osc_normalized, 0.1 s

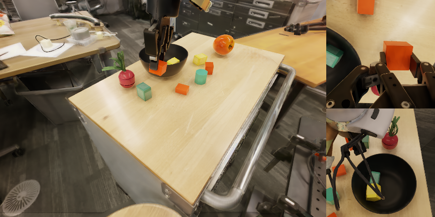R 623 100 99, -1 24 -97, -33 91 23, 38. Camera 359 392 313, 46 -54 -70, -78 -63 -2

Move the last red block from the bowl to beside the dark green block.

[-0.032, 0.032, -0.036, -0.037, 0.003, 0.044, 1.00]
